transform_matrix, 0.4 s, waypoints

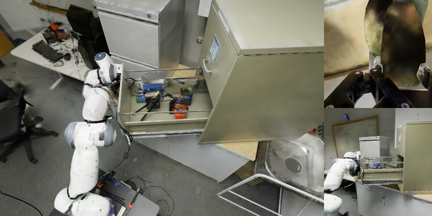R 730 360 145, 29 2 -96, 21 97 8, 49. Camera 108 -355 1104, 50 28 -82, 50 -87 0
matrix: -0.933 0.209 0.292 0.730 0.225 0.974 0.020 0.360 -0.281 0.084 -0.956 0.145; gripper: 0.049

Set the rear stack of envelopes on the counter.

matrix: -0.933 0.211 0.291 0.735 0.220 0.975 0.001 0.362 -0.284 0.065 -0.957 0.127; gripper: 0.010
